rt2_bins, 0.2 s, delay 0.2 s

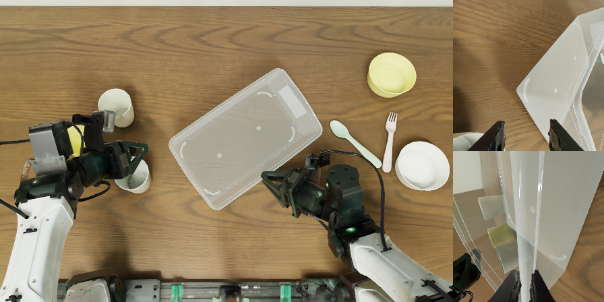R 242 -78 95, 50 76 -42, -36 -25 -90, 9. L 290 195 146, 54 -57 -62, -15 -79 60, 32. Camera 35 16 889, 32 -1 -95, 0 -100 1

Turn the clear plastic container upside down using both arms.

0 133 124 128 129 128 153 255 134 121 126 114 147 112 167
